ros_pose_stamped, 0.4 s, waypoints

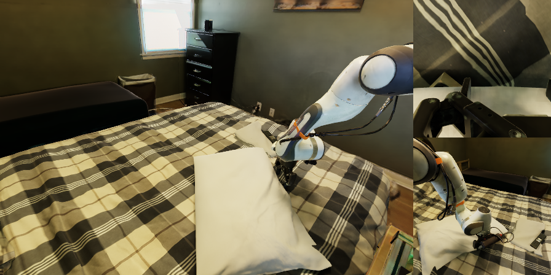R 519 -242 15, 3 0 -100, -86 51 -2, 87. Camera 195 553 698, 65 -57 -51, -64 -77 5
pose: {position: {x: 0.5185, y: -0.2424, z: 0.0154}, orientation: {x: -0.497, y: 0.867, z: -0.005, w: 0.014}}
gripper: {position: 0.0868}

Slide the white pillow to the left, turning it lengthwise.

pose: {position: {x: 0.5688, y: -0.1950, z: 0.0142}, orientation: {x: -0.553, y: 0.833, z: 0.000, w: 0.002}}
